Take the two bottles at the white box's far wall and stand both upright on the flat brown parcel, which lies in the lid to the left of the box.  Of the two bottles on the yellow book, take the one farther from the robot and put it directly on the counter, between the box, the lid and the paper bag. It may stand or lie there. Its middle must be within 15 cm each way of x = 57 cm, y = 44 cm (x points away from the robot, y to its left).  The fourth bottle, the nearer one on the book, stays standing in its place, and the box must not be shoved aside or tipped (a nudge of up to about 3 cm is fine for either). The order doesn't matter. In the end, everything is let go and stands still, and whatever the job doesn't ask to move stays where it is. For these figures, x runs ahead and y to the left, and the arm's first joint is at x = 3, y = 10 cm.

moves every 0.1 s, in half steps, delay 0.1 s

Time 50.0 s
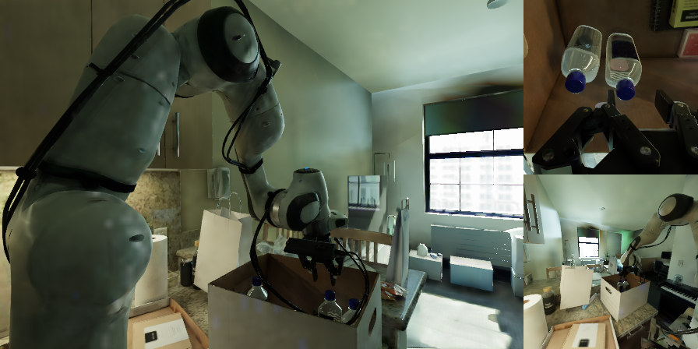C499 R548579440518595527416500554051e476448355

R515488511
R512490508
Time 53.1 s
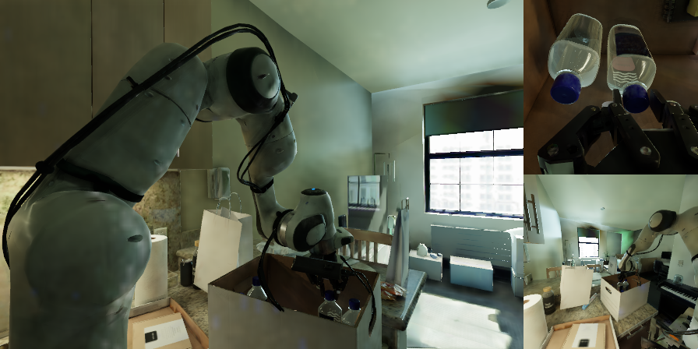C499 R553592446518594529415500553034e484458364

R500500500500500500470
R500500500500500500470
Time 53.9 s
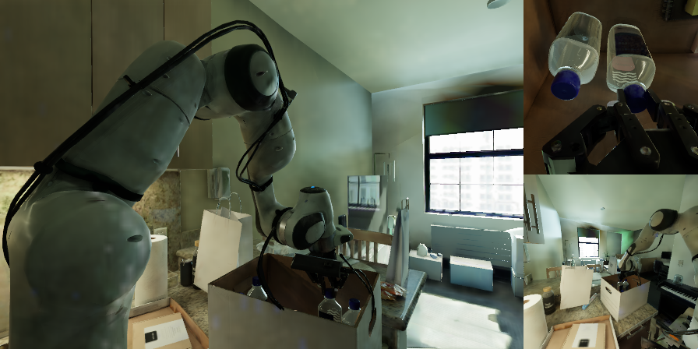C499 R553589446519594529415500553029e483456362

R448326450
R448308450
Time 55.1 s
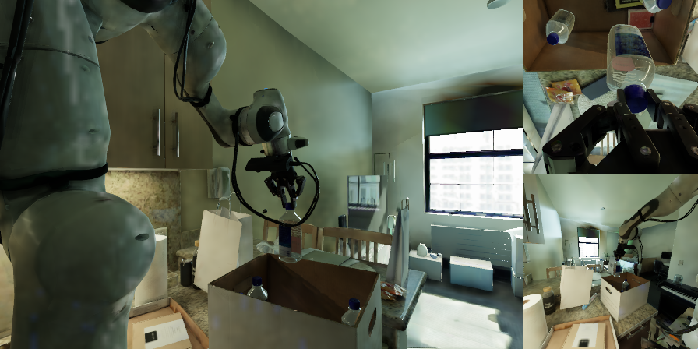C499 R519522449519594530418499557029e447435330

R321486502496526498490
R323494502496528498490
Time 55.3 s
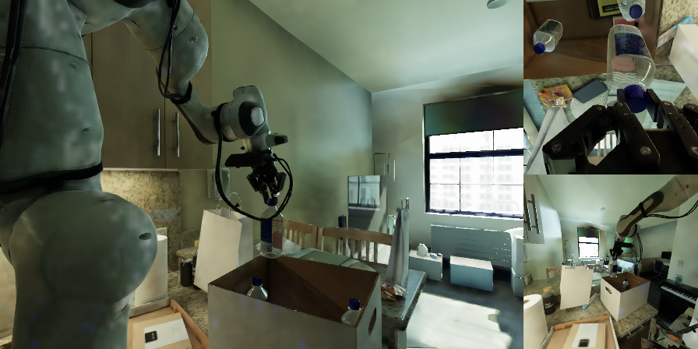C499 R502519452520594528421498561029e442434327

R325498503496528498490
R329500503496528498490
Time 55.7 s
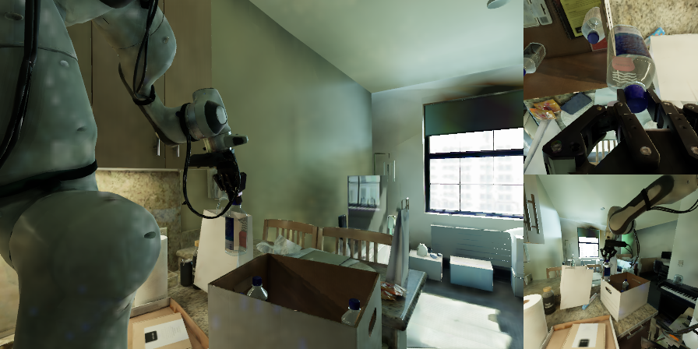C499 R473520456522594526427498568029e436435325

R337496515497528497490
R339502521497528497490
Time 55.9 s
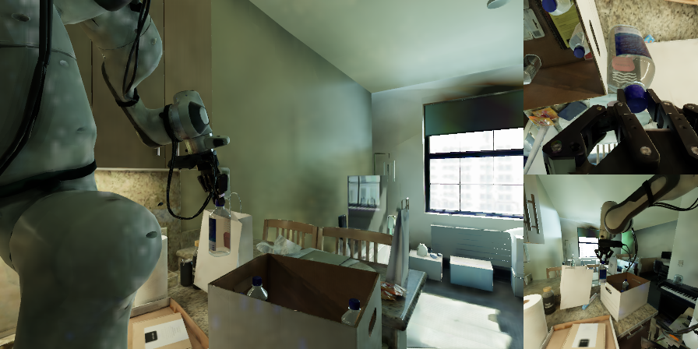C499 R463521457523594525430498571029e434435325

R340514528497526497490
R344538532496526498490
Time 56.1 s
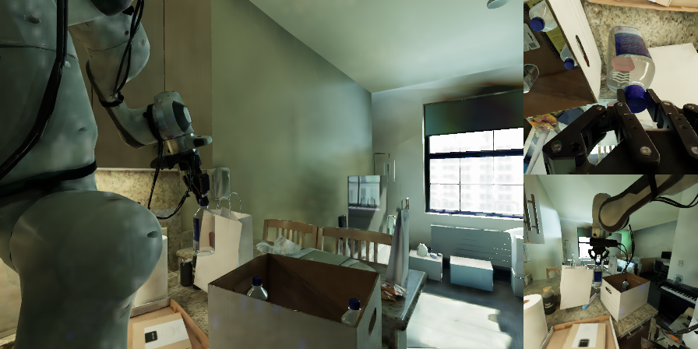C499 R446521459525594524434499575029e433435327

R349560536498524499490
R362590536497522501490
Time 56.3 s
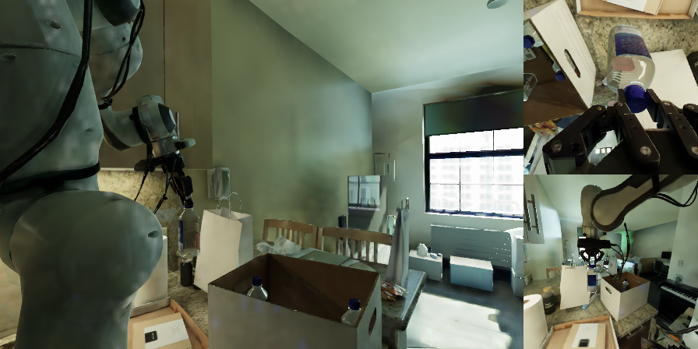C499 R437523461527594523436499577029e434435330

R376612535497520501490
R400640531497516503490
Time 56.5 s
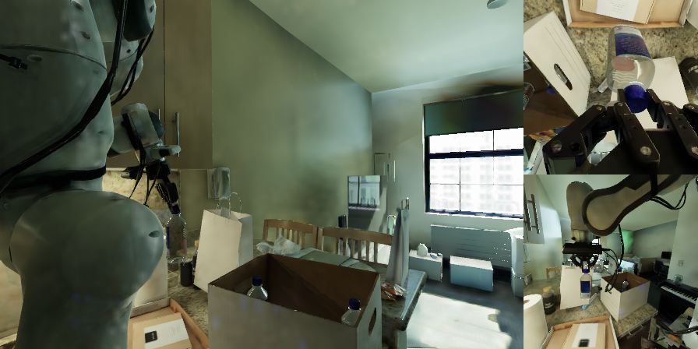C499 R423531463528593522439499579029e438436338

R419658529497514503490
R443676524497512503490
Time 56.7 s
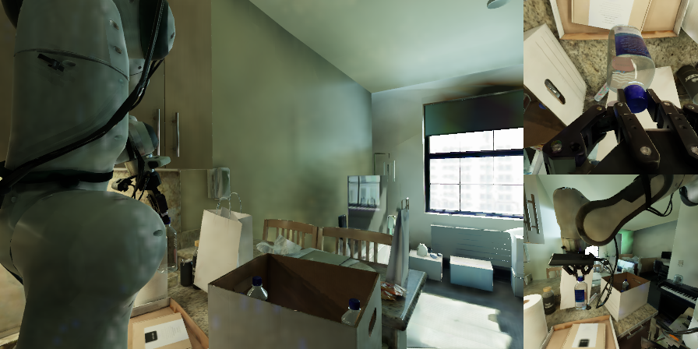C499 R416542464528594521441500581029e442439348

R457684522497508501490
R474680519500508500490
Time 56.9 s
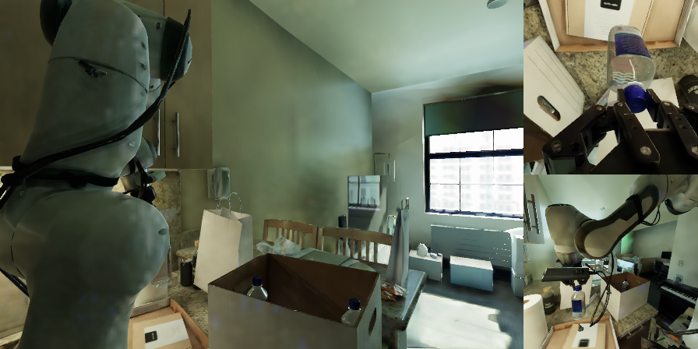C499 R413555465528594520442500581029e446443357

R484672515500506500490
R492646512503506499490
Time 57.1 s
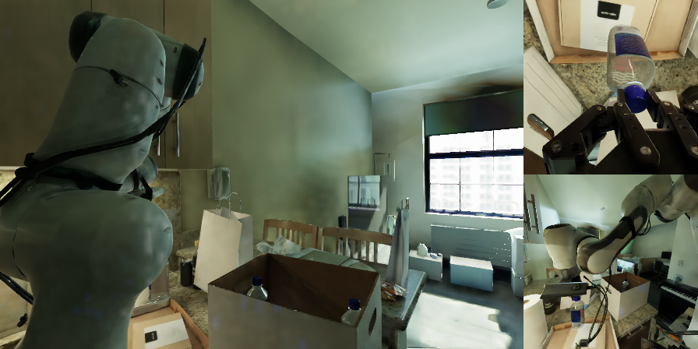C499 R412568465527594518442501582029e449447365

R497620512503506499490
R497584512503506497490
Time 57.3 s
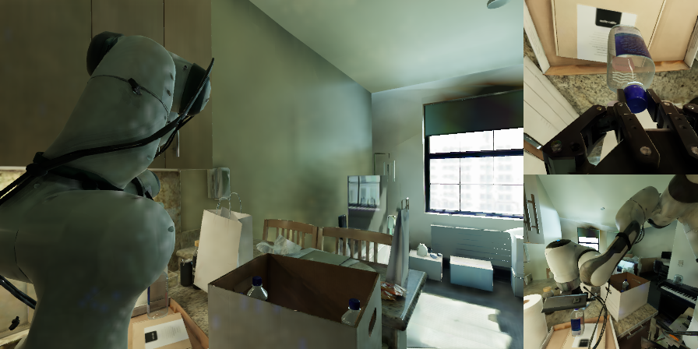C499 R411576465527595518442501582029e450451370

R497556512504504495490
R497530512506504496490
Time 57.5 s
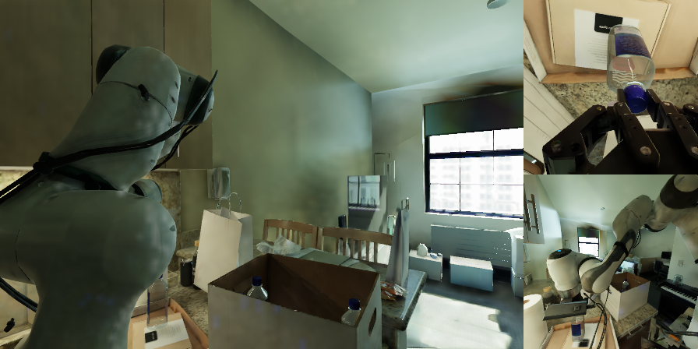C499 R411583466526595517443501582029e450454374

R499514511507504494490
R501504507507504494490
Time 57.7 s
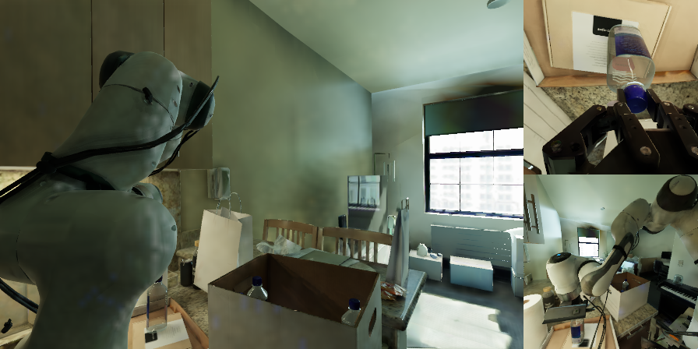C499 R411585466526595517443501582029e450456376

R504500506507504494490
R505502504505504494490
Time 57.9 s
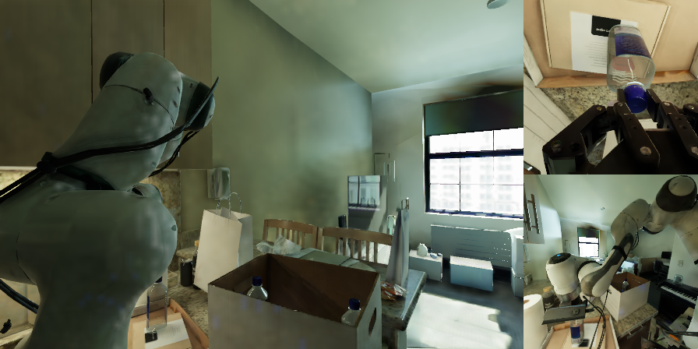C499 R411585466526595517443501582029e450456376

R505502504505504494490
R503502503504502495490
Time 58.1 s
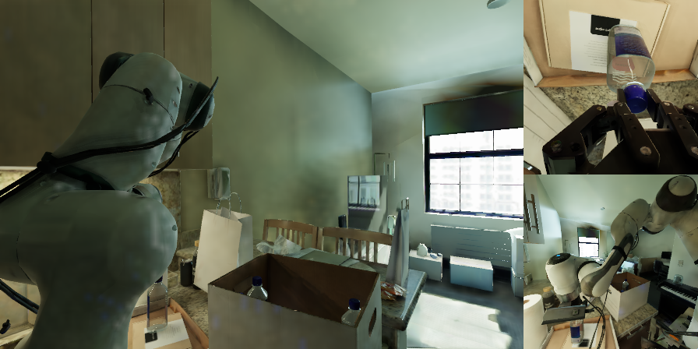C499 R411586467527595518444500583029e450456376

hold
hold
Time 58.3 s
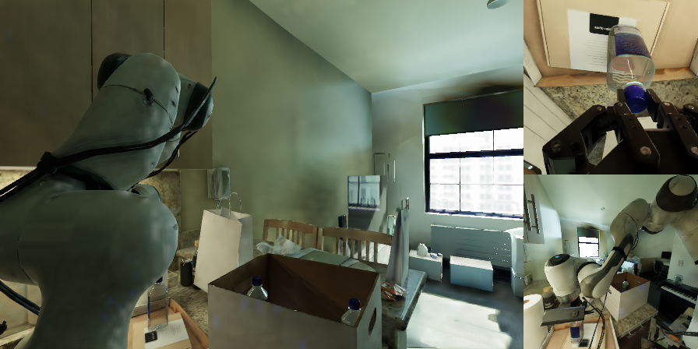C499 R411586467528594519444500583029e449456376

R504498500
R504496500
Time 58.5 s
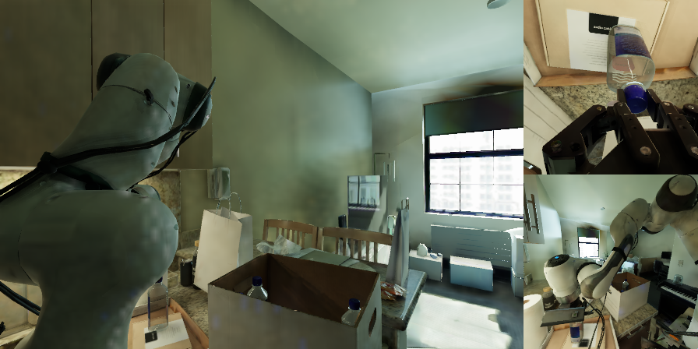C499 R411586467528594519444500583029e449456376

R503496497
R503496497
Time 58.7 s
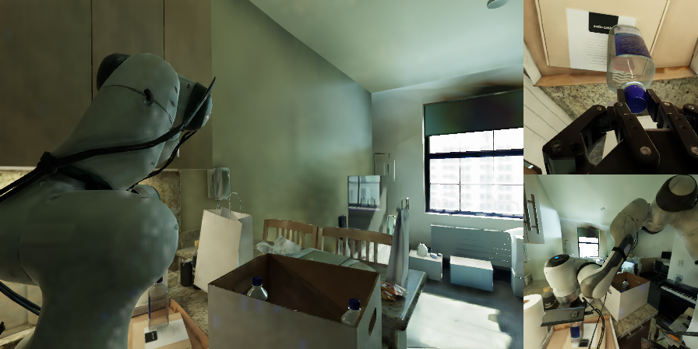C499 R411586467528594519444500583029e449456376

R502498496
R502496496500500500523
R502496496500500500523
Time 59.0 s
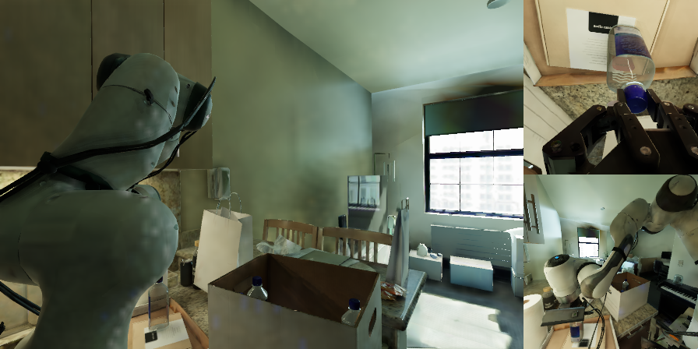C499 R411586467528594519444500583029e449456376

R502474496500500500523
R502452496498500499516
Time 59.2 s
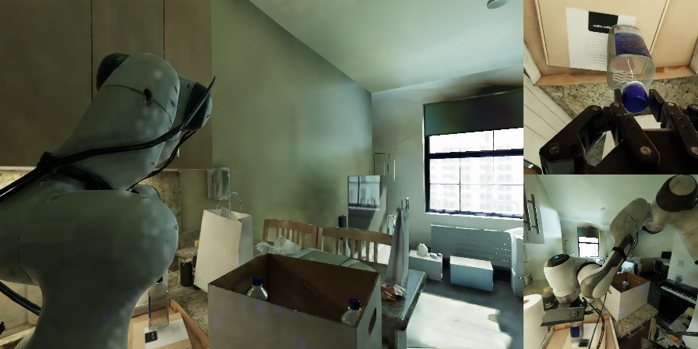C499 R411585468528594520444499583045e449455376

R508412493498504504507
R513378486495510506500
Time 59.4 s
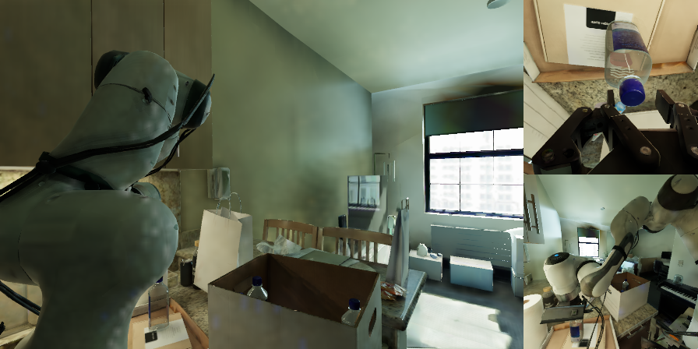C499 R411581469528594521445498584052e448454374

R542366475494522513500
R568368467494532517500
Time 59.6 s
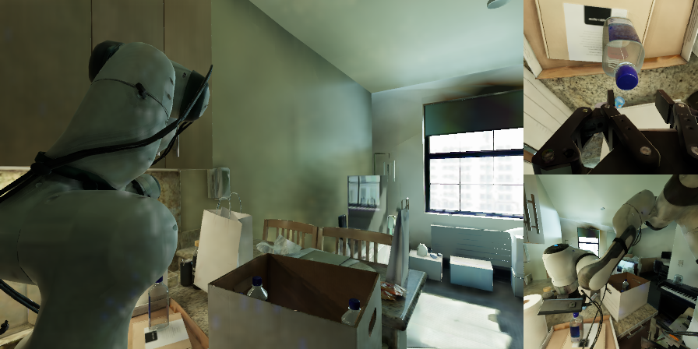C499 R411574469527594520448497585052e448451370

R590398458494540522500
R602428450494542523500
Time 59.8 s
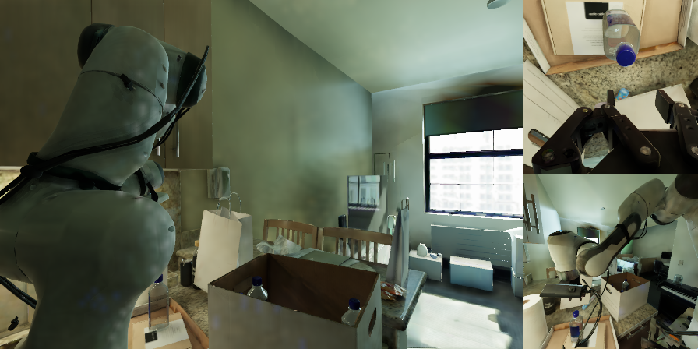C499 R418561469524596517459494591052e448445362

R603458448493544525500
R598476450494544528500
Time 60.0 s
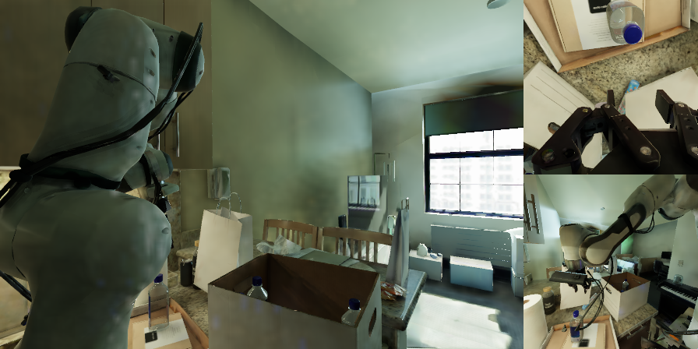C499 R426556466521597513471493596052e448442356

R591488456497542530500
R588496461499542530500
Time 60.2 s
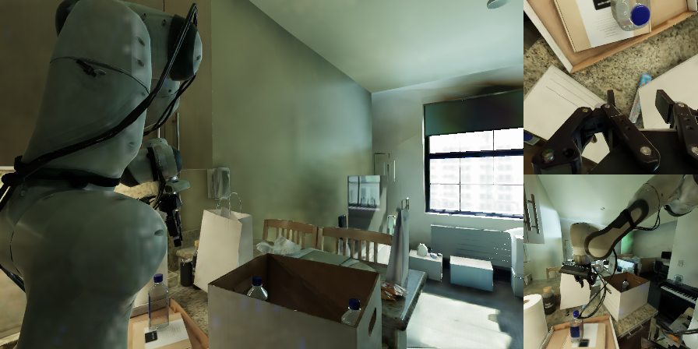C499 R434555463515598510484493598052e449440352

R587500463500544529500
R588502466500544529500
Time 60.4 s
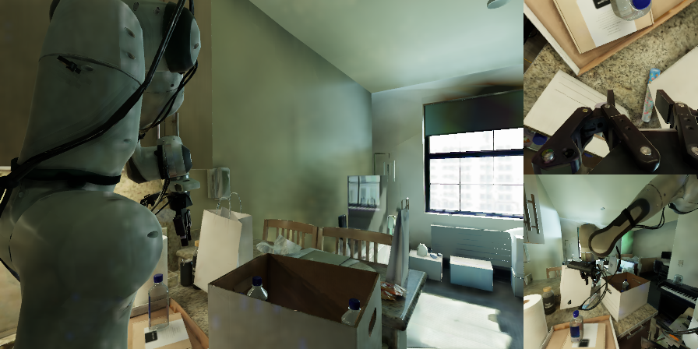C499 R441554461510599508496492600052e449439349

R588502466500544529500
R588502468500544529500
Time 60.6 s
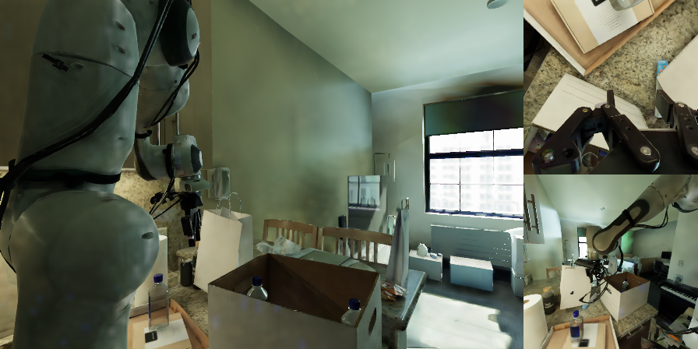C499 R447554460506600507506492600052e449438347

R592502467502544529500
R594504468502546529500
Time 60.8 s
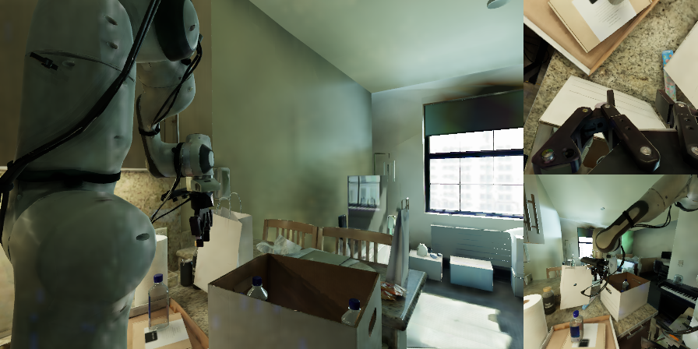C499 R456554457499600507522494597052e450438345

R603504468502546529500
R610506467502546529500
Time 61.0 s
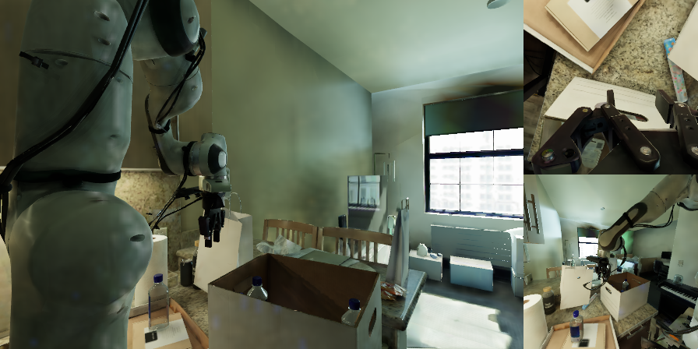C499 R462554456495600507532495595052e450438344

R631510463501538527500
R646516459503532523500
